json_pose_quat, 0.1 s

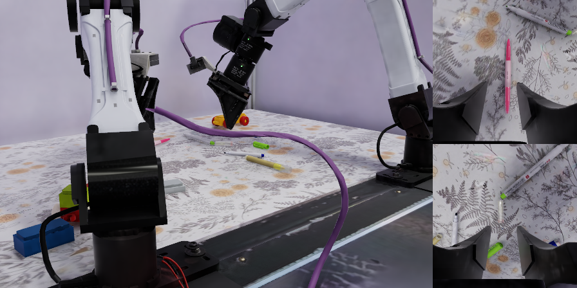R 404 -182 59, 31 36 -88, 74 -67 -1, 41. L 511 -14 57, 27 -75 -60, -94 -35 1, 43. Camera -381 498 258, 75 -62 -24, -63 -77 0
{"right": {"position": [0.404, -0.182, 0.059], "rotation": [0.106, -0.887, -0.390, -0.224], "gripper": 0.041}, "left": {"position": [0.511, -0.014, 0.057], "rotation": [0.260, 0.736, -0.507, 0.366], "gripper": 0.043}}

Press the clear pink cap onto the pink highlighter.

{"right": {"position": [0.410, -0.170, 0.044], "gripper": 0.023}, "left": {"position": [0.510, -0.013, 0.055], "rotation": [0.259, 0.737, -0.508, 0.363], "gripper": 0.044}}
